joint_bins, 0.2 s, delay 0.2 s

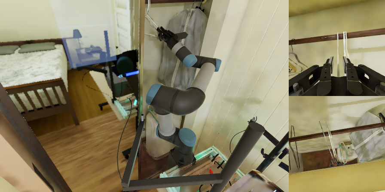R joints -233 -111 101 -233 -34 58, 399 33 892, 82 29 50, 33 -94 0, 22. Camera -454 484 1039, 77 -30 -56, -37 -93 0

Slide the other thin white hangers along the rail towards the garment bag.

133 129 133 128 125 121 66
